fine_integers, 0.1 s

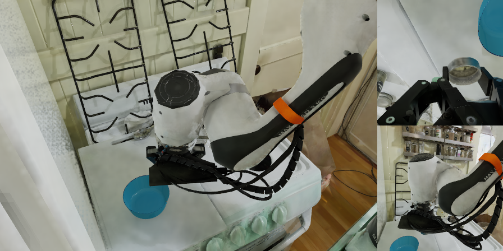R 448 287 108, 31 -17 -93, 52 85 2, 43. Camera 31 548 681, 60 -44 -67, -59 -81 0
44755,28724,10815,7561,26769,-1188,4253

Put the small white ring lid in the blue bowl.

44892,33518,10439,8659,27224,-1285,223
